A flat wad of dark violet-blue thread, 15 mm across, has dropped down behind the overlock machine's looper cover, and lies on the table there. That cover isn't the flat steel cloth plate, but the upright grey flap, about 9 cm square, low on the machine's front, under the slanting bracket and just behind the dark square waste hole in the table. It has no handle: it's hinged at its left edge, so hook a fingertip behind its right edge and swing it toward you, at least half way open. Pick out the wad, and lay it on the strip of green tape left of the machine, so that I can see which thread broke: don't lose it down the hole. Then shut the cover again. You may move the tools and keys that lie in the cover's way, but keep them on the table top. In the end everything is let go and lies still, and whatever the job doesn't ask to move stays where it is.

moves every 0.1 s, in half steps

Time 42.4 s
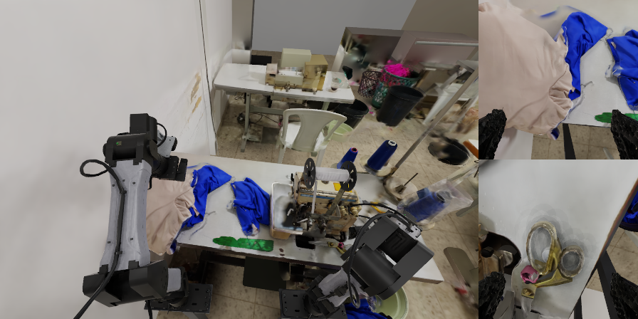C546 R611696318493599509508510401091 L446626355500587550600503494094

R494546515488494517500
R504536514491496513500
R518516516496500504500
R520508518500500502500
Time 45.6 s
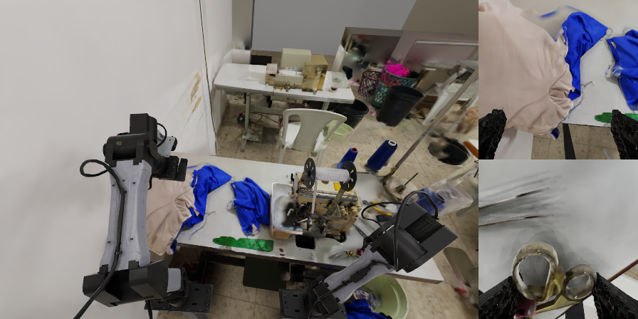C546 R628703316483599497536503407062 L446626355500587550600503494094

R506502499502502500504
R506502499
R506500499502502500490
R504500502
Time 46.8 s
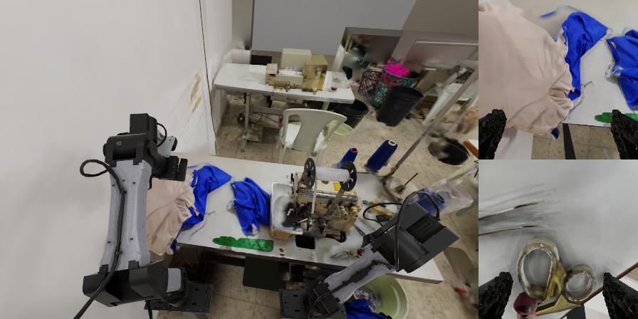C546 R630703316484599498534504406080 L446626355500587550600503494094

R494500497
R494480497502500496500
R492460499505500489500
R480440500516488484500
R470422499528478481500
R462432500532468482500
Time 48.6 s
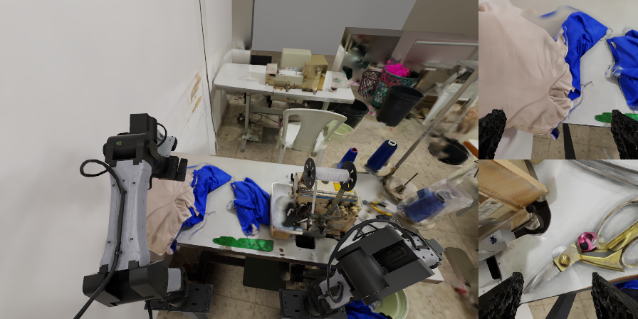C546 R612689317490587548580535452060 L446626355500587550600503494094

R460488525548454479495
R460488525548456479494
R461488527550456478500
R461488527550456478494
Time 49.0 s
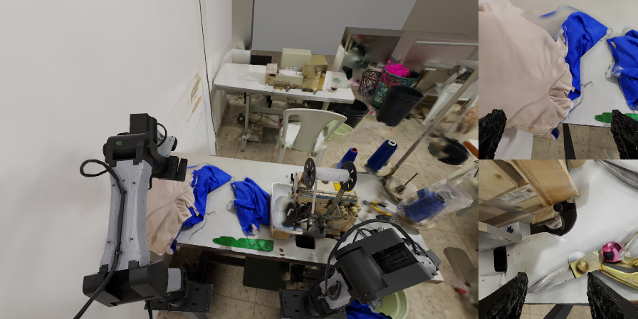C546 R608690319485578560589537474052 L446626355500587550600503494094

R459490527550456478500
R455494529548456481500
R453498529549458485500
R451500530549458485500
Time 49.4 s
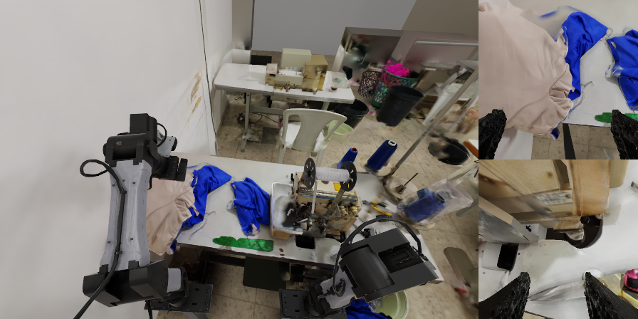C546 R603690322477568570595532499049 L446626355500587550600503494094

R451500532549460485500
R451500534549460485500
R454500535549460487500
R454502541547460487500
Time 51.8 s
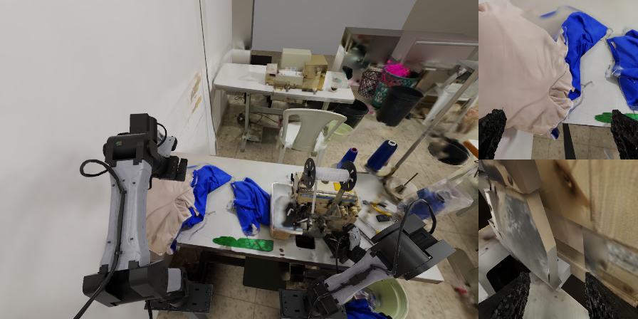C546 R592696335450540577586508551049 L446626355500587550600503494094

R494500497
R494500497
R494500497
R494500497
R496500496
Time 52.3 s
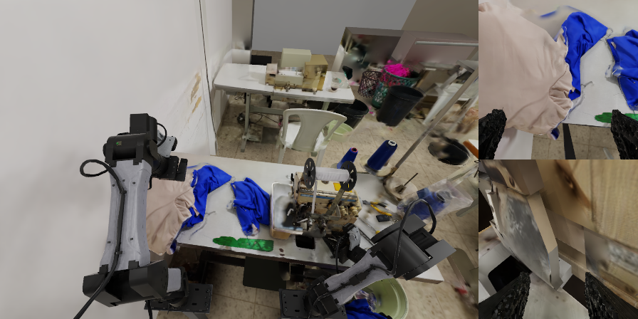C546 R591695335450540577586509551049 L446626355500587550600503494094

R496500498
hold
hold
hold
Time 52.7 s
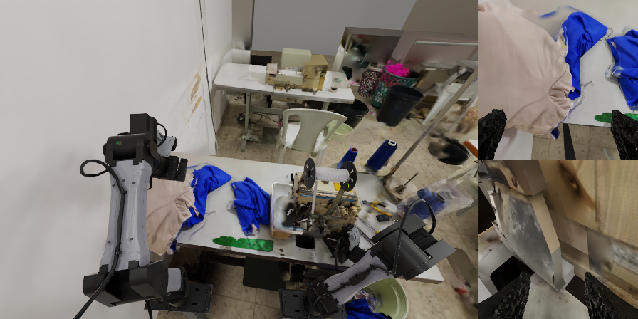C546 R591695334450539577585510551049 L446626355500587550600503494094

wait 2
R484506504498494502500
R467510510497486506500
R457512513497482506500
R457512513497482506500
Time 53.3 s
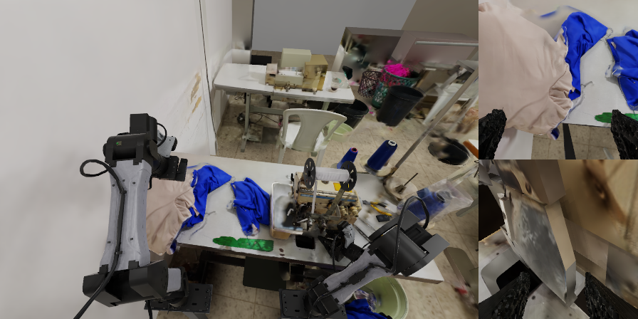C546 R586696336443539572581510558049 L446626355500587550600503494094

R468512502494488505500
R477510491494492501500
R485514470487500495495
R484518449481504492495
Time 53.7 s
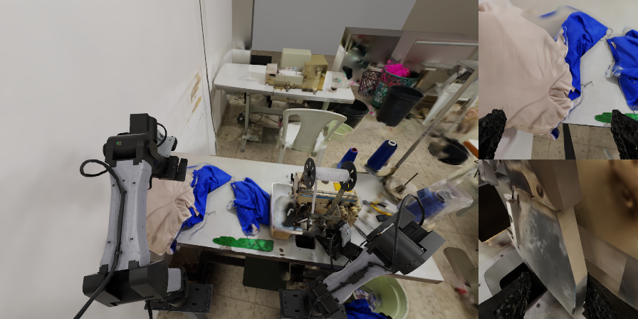C546 R584696336442540571580509559046 L446626355500587550600503494094

R483516438479508488494
R479514436477508489500
R473514439478506486494
R479510442480508482500
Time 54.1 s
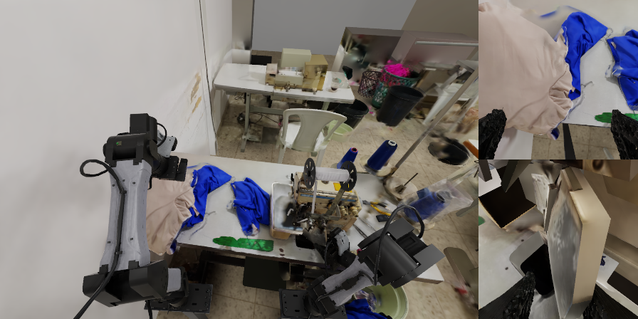C546 R580697327449549570583508555039 L446626355500587550600503494094

R476508444480506484495
R470508449478502486500
R467508455479498488500
R463508460479496490500
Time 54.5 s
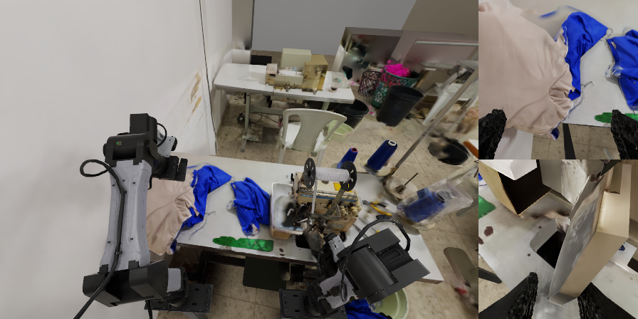C546 R575697321455558568585503553036 L446626355500587550600503494094

R464508464481492490500
R464508468483490490500
R488500465482500502500
R512494460479508514500
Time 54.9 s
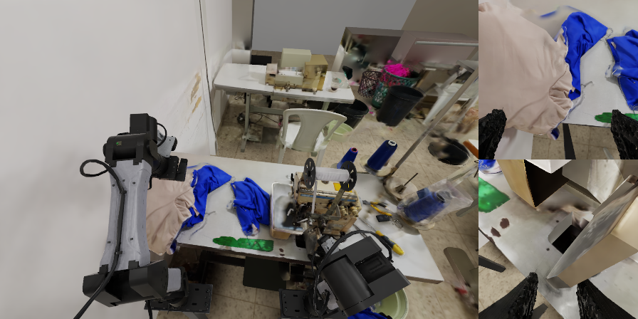C546 R571697317456564564584504554036 L446626355500587550600503494094

R543492469488522517494
R570488482499526508494
R575492506511526493495
R571496526516524484500
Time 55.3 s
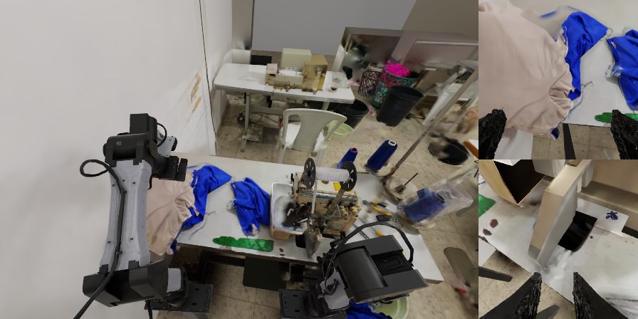C546 R579696314462562569591511540029 L446626355500587550600503494094

R564498553524520479500
R562500568528520479500
R551500557524516483500
R550498555526514485500
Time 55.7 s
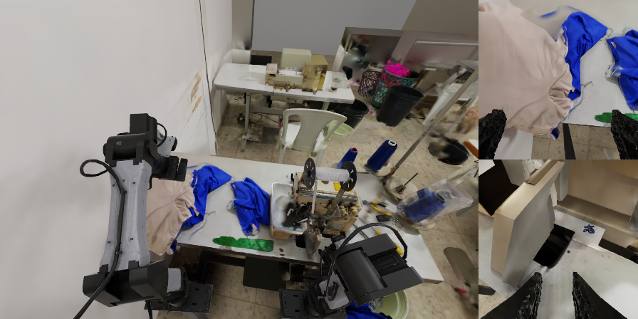C546 R583697322470557576594503535029 L446626355500587550600503494094

R550496551526512485500
R542498550525510487500
R537498542521508490500
R536496538521506490500
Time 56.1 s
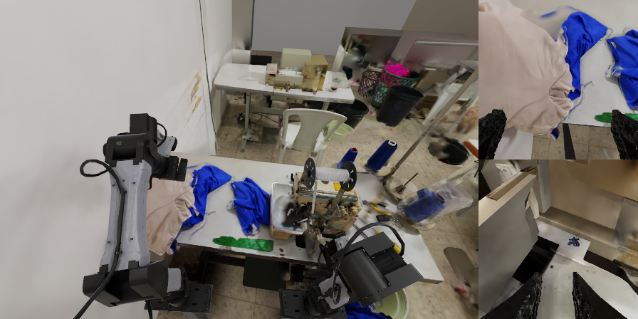C546 R585697327473551581595499532029 L446626355500587550600503494094

R534494534521504490500
R528494533519504490500
R524494532519502490500
R524492532519502490500
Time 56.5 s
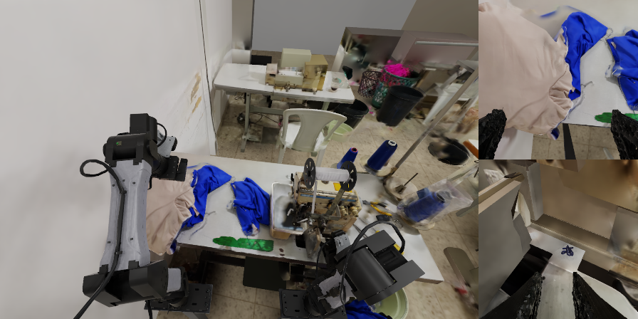C546 R586698330474547584595497531029 L446626355500587550600503494094

R525492529519502490500
R525490523517502488500
R524490517513502489500
R524490513511502489500
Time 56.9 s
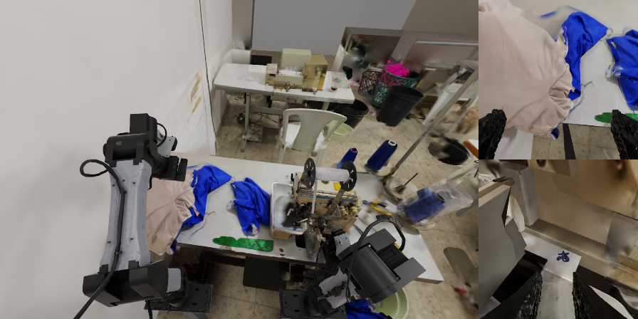C546 R586698332475544586595496530029 L446626355500587550600503494094

R519490512509500491500
R517492512509500491500
R517492510509500491500
R515494510507500491500
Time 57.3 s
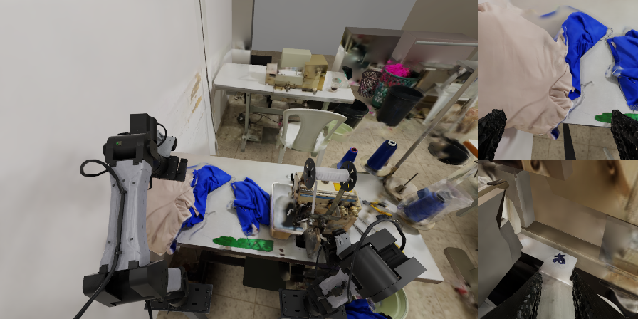C546 R587697333475543587595494530029 L446626355500587550600503494094

R513494507505500491500
R509496505503500494500
R504498502
hold
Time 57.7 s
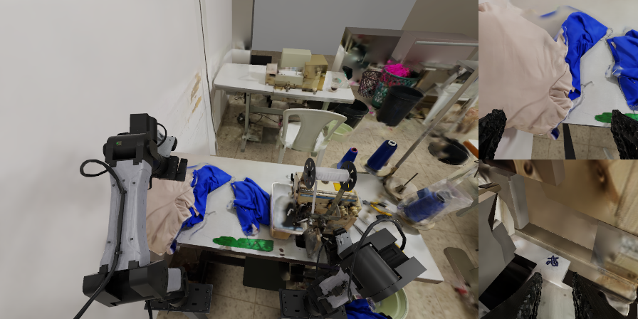C546 R589697334477542588595490530029 L446626355500587550600503494094

hold
hold
R494506517498490504500
R487510530497480506500
R488512538497476506500
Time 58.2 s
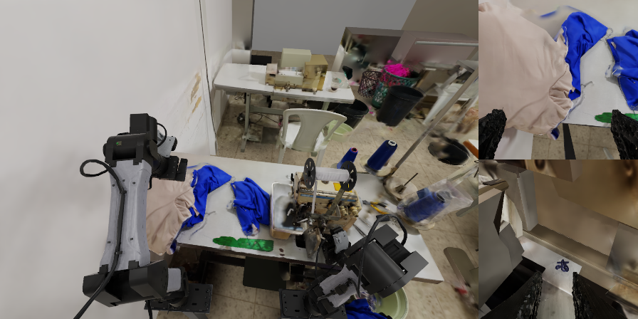C546 R585699336469542585593495537029 L446626355500587550600503494094

R502506536498482502500
R503506530500486502500
R503508524498490502500
R504506522498490502500
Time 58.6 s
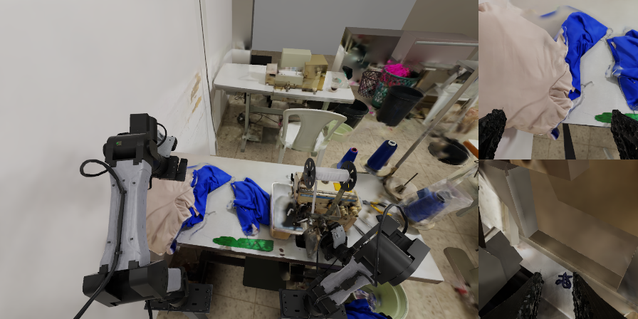C546 R584701340460542581589498545029 L446626355500587550600503494094

R508502517
R510504513500496500500
R503510508498498502500
R501512508496496504500
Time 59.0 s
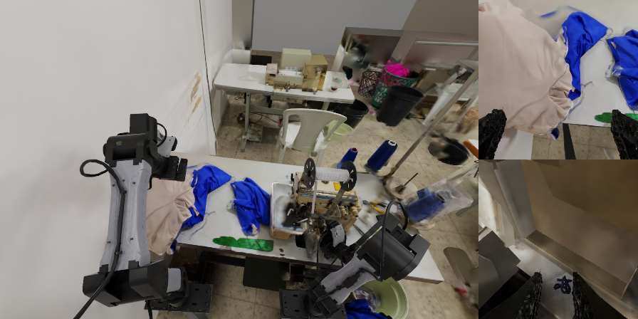C546 R583702341458543580588501547029 L446626355500587550600503494094

R505508509
R509504509
R508504503
R508504503
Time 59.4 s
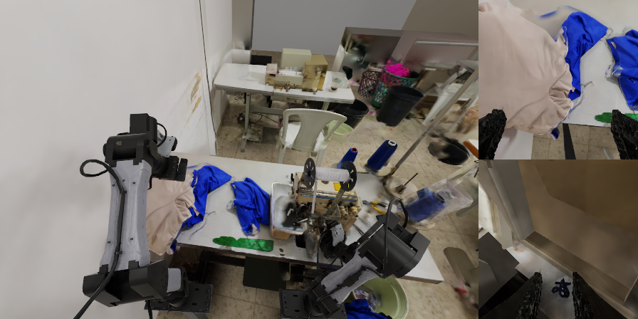C546 R583702341456542580588502547029 L446626355500587550600503494094

R508504503
R508504503
R506504501
R502504500
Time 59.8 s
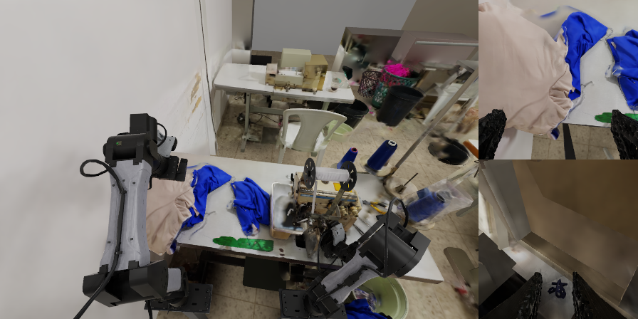C546 R584702342456541580588502548029 L446626355500587550600503494094

R502504500
R502504500
R502504500
R502504500
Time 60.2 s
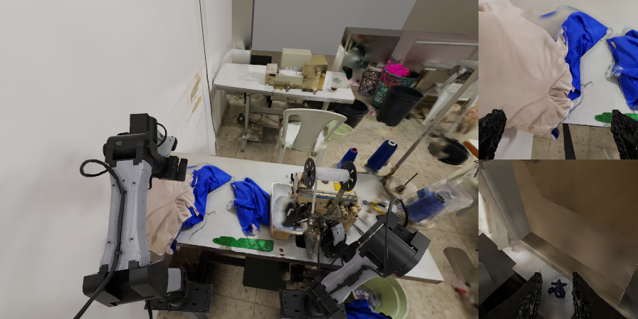C546 R584702342456542580588502548029 L446626355500587550600503494094

R502504500
R502504500
R502504500
R502504500
R502504500
R502504500498500498495
R502504500498500498495
R500504498498500500494
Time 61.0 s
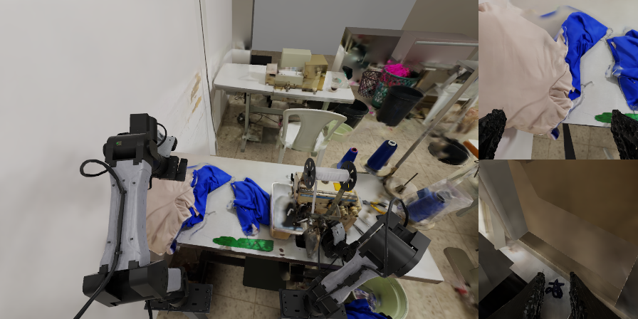C546 R585702342456542579588501548023 L446626355500587550600503494094

R498504496498500500494
R498504496498500502494
R496502496498502502494
R496502496498502502494
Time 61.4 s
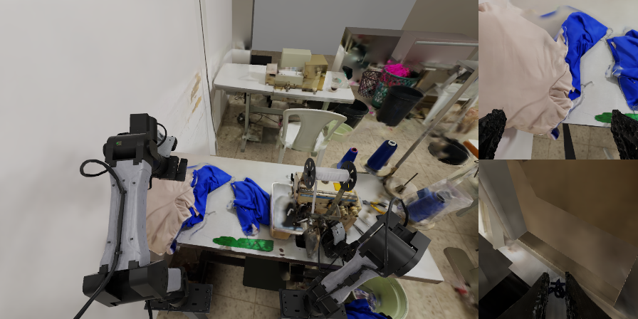C546 R585702342456542579588501548016 L446626355500587550600503494094

R498502496498502502494
R498502496498502502494
R498502496498502502495
R498502496498502502507
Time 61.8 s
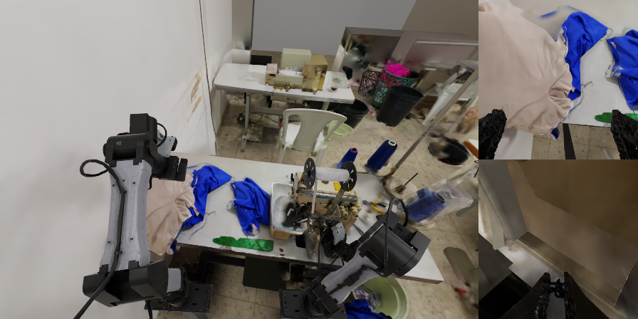C546 R585702342456542579588501548015 L446626355500587550600503494094

R499490492504504496500
R503476490507506489500
R509468475499504490500
R522458465491504493500
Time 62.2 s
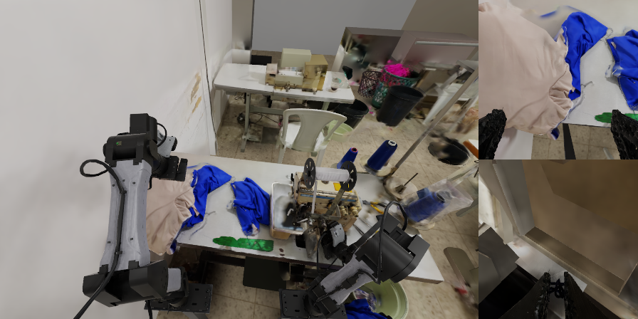C546 R585702339460547579589498546015 L446626355500587550600503494094

R528454459488506497500
R522454459490504499500
R508460461492502503500
R502466468496502502500
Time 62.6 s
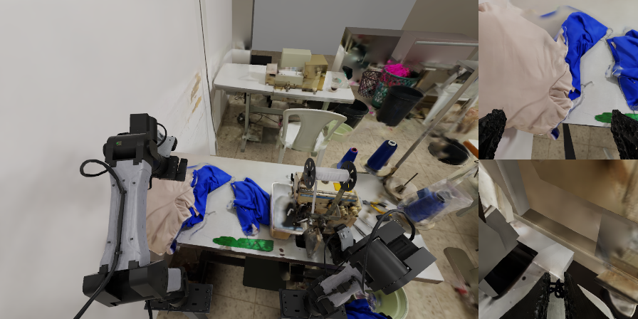C546 R590699333465554577591500541015 L446626355500587550600503494094

R503466475500504502500
R506464483504504500500
R509464489508504497500
R509464491508504497500
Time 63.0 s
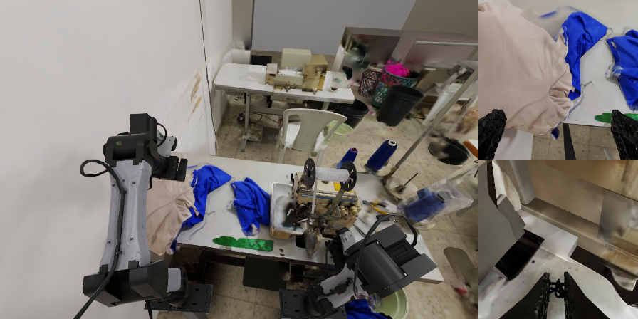C546 R590699328468558575592502538015 L446626355500587550600503494094

R511464493508504497500
R509466493508504499500
R510466497508504499500
R508466503510502499500
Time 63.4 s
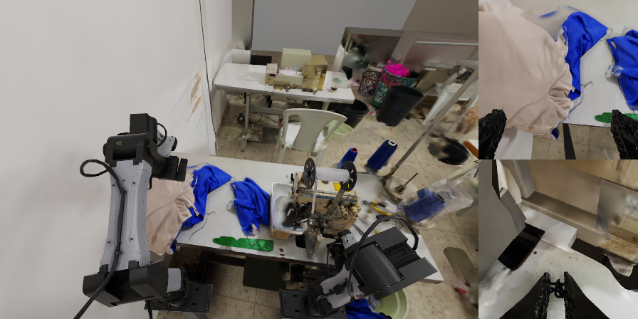C546 R591699326470560574593503536015 L446626355500587550600503494094

R507466507512500497500
R507466509512500499500
R509466509512500499500
R509468511512500499500
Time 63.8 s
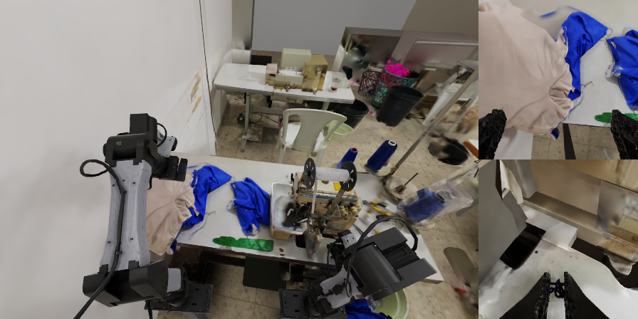C546 R591698325470560574593502536015 L446626355500587550600503494094

R507470511512500499500
R503478510512500501500
R499484508510500501500
R501490506506500501500
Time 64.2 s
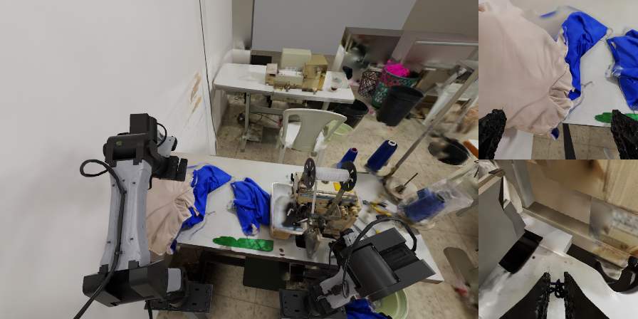C546 R592695326470557576593500536015 L446626355500587550600503494094

R500494504
hold
hold
hold
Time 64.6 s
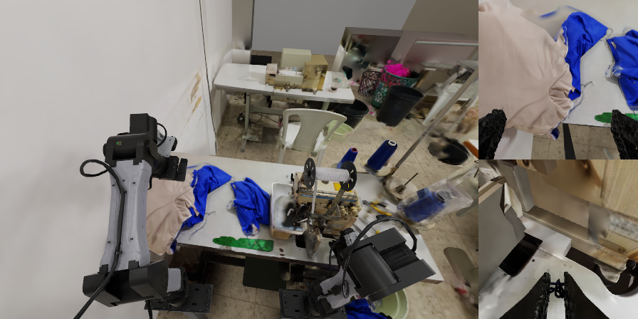C546 R592694327470556577593500536015 L446626355500587550600503494094

hold
R506462483496508496500
R511420469491514493500
R516386466485518492500
R506382467478516498500
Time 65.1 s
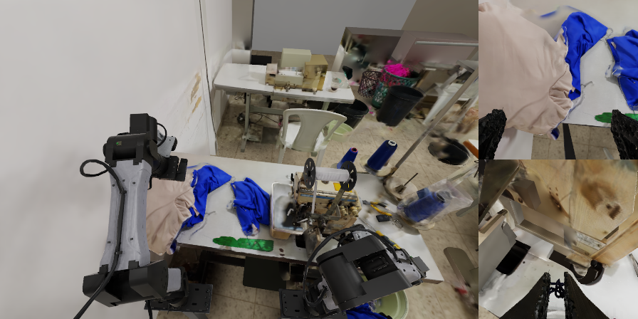C546 R597679324482558580595489529015 L446626355500587550600503494094

R488390467471516509500
R480398464465518514500
R453410457461518510500
R430420449460516504500
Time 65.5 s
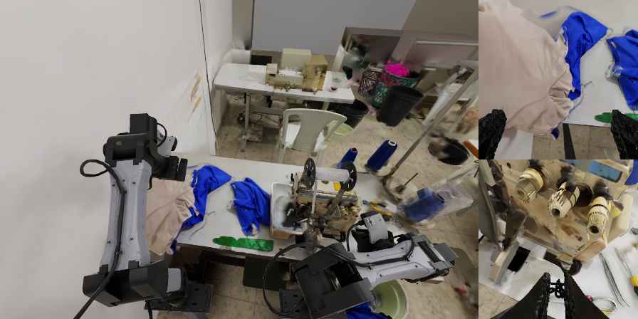C546 R596658321492566575596485524015 L446626355500587550600503494094

R410458448462512502500
R402490451464506502500
R406512454466504504500
R415520455470502501500
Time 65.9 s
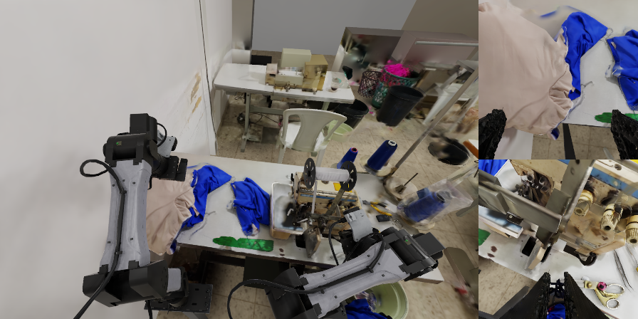C546 R580651316495574567595483526015 L446626355500587550600503494094

R421524457472500499500
R427526458474500499500
R429528456474496503500
R437528455475496507500
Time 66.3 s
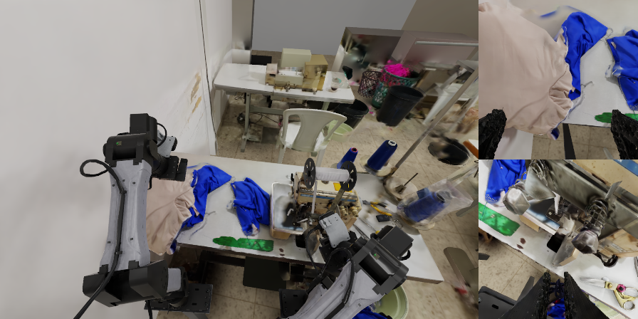C546 R563651311489578562590482539015 L446626355500587550600503494094

R460526462479502506500
R468522465479502508500
R472520469479500508500
R473526479481494510500
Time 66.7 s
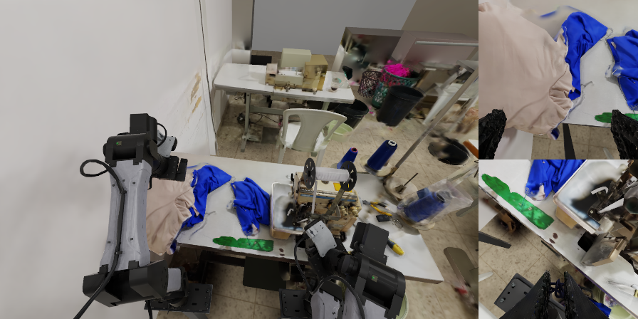C546 R552653303475581552584492554015 L446626355500587550600503494094

R475532489483494508500
R477552511487502508500
R476564535492504505500
R487552560500522504500
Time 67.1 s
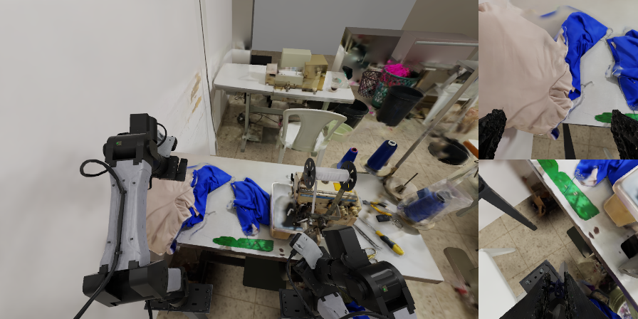C546 R544663296461586532570506571015 L446626355500587550600503494094

R483544586511534507500
R472544594519526508500
R460552593521514508500
R453544600525514509500
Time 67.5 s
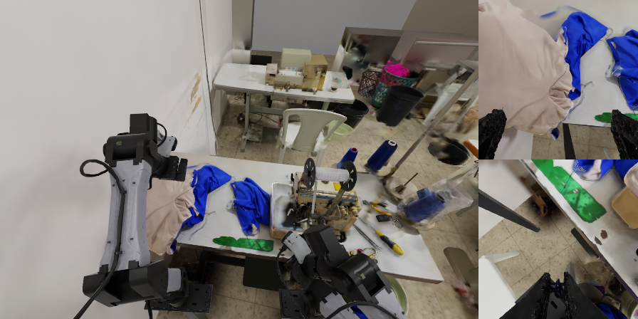C546 R539673301460586530573510568015 L446626355500587550600503494094

R445536607529514511500
R442534609531514511500
R440534611534514512500
R438530614538514514500
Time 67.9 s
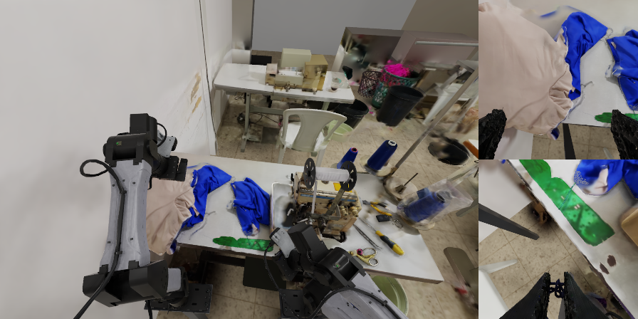C546 R532683309457584532572510569015 L446626355500587550600503494094

R438526614542514515500
R438524614544514519500
R436522614549514521500
R447508602547514521500
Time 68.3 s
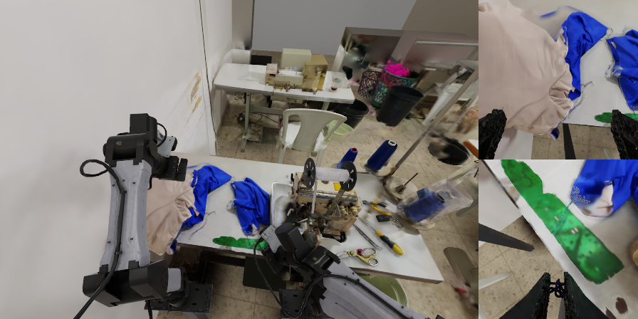C546 R525693318455581538572507569015 L446626355500587550600503494094

R447498599547514523500
R449492598547514523500
R455486587545514521500
R466490574532514513500
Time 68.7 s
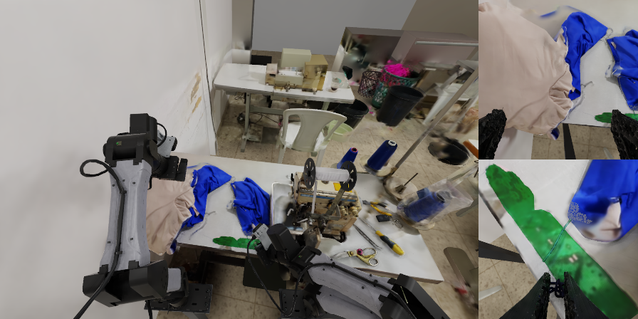C546 R519700324453576544572504570015 L446626355500587550600503494094

R473486565523514508500
R480482557521514506500
R487482548519512504500
R489476546519512504500
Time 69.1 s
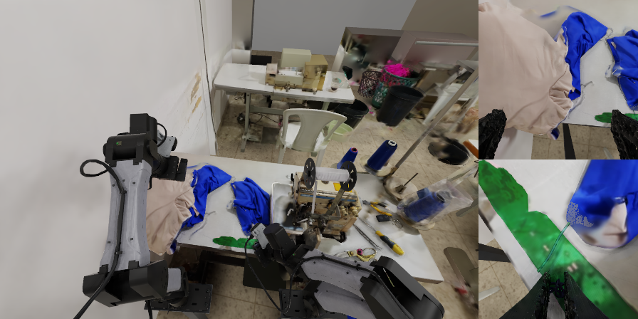C546 R519703326454578544572503569015 L446626355500587550600503494094

R492482539514512502500
R496486537514512500500
R500490532512512499500
R503496528510512497500
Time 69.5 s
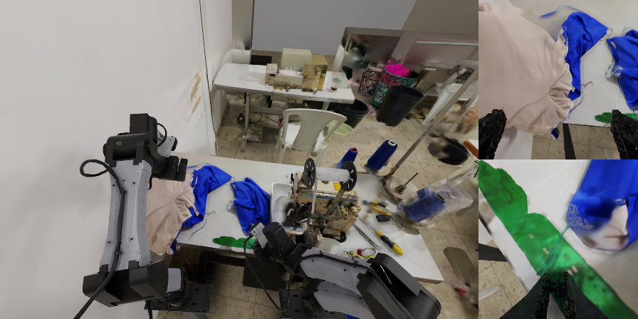C546 R518703327455578543572503569015 L446626355500587550600503494094

R505498526508512495500
R507498523508512495500
R507498523509512495500
R507498523510512497500
